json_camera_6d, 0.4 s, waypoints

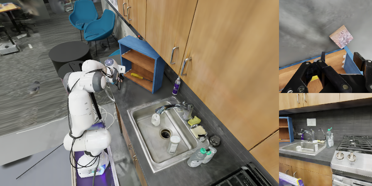R -188 -161 1423, 11 21 97, -66 -71 23, 61. Camera 1160, 0 -68 -73
{"arm": {"position": [-0.188, -0.161, 1.423], "rotation": [-0.741, 0.668, -0.060, -0.662, -0.714, 0.228], "gripper": 0.061}}

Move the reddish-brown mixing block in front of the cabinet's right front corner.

{"arm": {"position": [-0.195, -0.177, 1.447], "rotation": [-0.458, 0.872, -0.175, -0.884, -0.425, 0.195], "gripper": 0.073}}
